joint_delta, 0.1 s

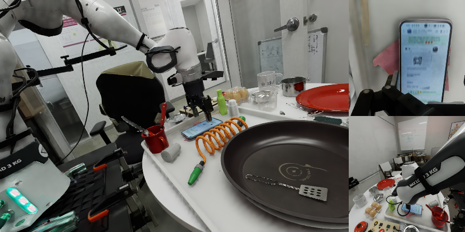R joints 62 52 -50 -120 65 140 149, 544 87 54, 2 0 -100, 0 -100 0, 88. Camera 237 -474 333, 31 89 -34, 87 -41 -28

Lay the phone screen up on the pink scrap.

R555439414471430442540500
